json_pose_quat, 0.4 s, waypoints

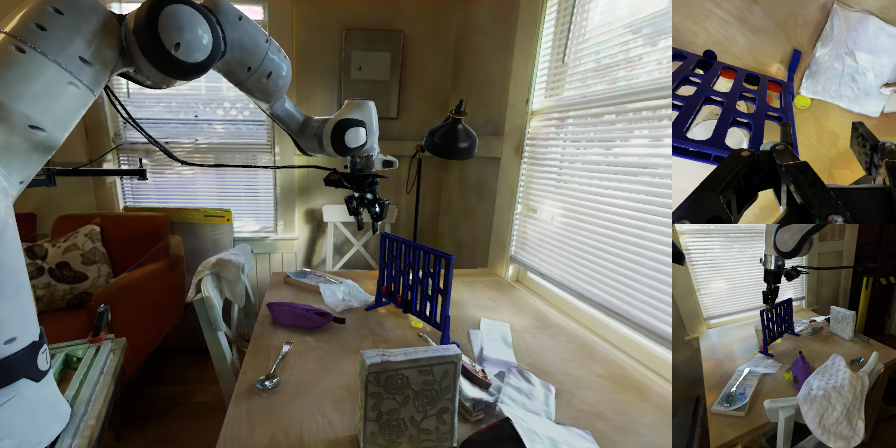R 710 281 263, 17 9 -98, -45 89 1, 48. Camera 271 -519 484, 38 90 -22, 92 -39 1
{"arm": {"position": [0.710, 0.281, 0.263], "rotation": [0.093, -0.228, 0.969, 0.027], "gripper": 0.048}}

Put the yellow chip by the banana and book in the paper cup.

{"arm": {"position": [0.602, 0.330, 0.148], "rotation": [0.037, -0.301, 0.953, 0.014]}}
